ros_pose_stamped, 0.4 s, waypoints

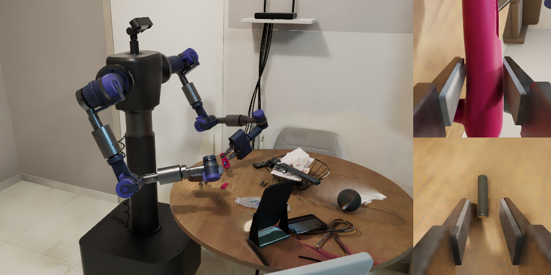R 332 -75 22, -34 62 -71, 87 49 1, 25. L 381 129 75, -50 -74 -44, -27 -35 90, 29. Camera 937 -1678 887, -32 88 -34, 94 34 0
right_pose: {position: {x: 0.3324, y: -0.0753, z: 0.0215}, orientation: {x: -0.468, y: -0.797, z: -0.197, w: 0.327}}
right_gripper: {position: 0.0247}
left_pose: {position: {x: 0.3806, y: 0.1292, z: 0.0753}, orientation: {x: 0.808, y: -0.260, z: -0.149, w: 0.507}}
left_gripper: {position: 0.0290}

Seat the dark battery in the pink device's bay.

right_pose: {position: {x: 0.3293, y: -0.0727, z: 0.0222}, orientation: {x: -0.467, y: -0.797, z: -0.197, w: 0.327}}
right_gripper: {position: 0.0240}
left_pose: {position: {x: 0.3807, y: 0.1292, z: 0.0752}, orientation: {x: 0.808, y: -0.260, z: -0.149, w: 0.507}}
left_gripper: {position: 0.0000}
